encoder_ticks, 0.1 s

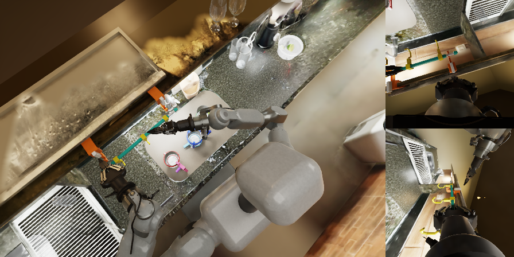R joints -26 50 -8 126 -28 2 -30, 444 122 379, 44 90 0, 0 1 100, 12. L joints -46 2 39 -144 51 -47 68, 439 328 475, 94 16 -31, -6 95 29, 0. Camera 132 133 1272, 23 -18 -96, -62 -79 0
1747,2618,1953,3486,1725,2072,1707,12,1526,2071,2495,415,2626,1518,2824,0

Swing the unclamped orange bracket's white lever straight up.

1750,2622,1955,3479,1728,2075,1708,0,1526,2071,2495,415,2626,1518,2824,0
